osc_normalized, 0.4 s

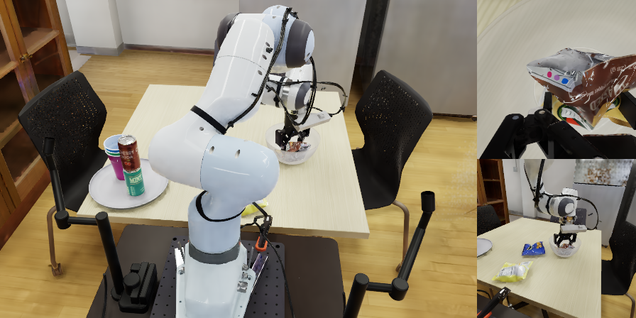R 640 -189 36, 1 0 -100, -60 80 0, 70. Camera -620 -103 919, 80 7 -60, 9 -100 0

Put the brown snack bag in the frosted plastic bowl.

[-0.054, 0.017, 0.181, 0.000, 0.000, 0.000, -0.61]
